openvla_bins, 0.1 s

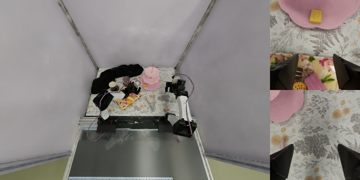R 358 -17 888, 1 -34 94, 100 -1 -1, 86. L 32 -13 1014, 64 -32 70, 71 61 -36, 66. Camera 961, -2 -49 -87

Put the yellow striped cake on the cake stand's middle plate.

128 128 128 128 128 128 255 116 140 118 126 124 123 224
